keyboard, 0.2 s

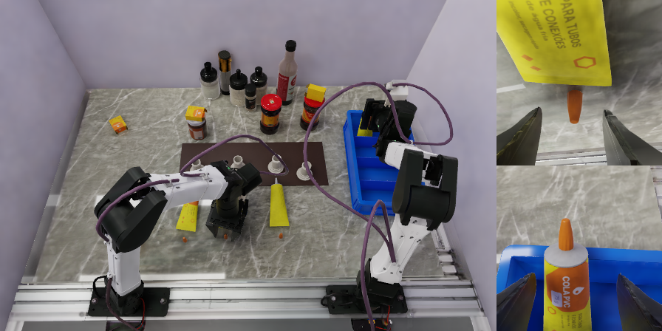R 393 833 712, 2 29 96, 100 -1 -2, 60. L -65 934 358, -2 100 -3, 97 1 -26, 48. Camera 957, 0 85 53, 100 0 0

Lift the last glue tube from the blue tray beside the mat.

R> a2 f20 w2 k1 x1 L> d4 r26 w4 k3 e3 l4 x1
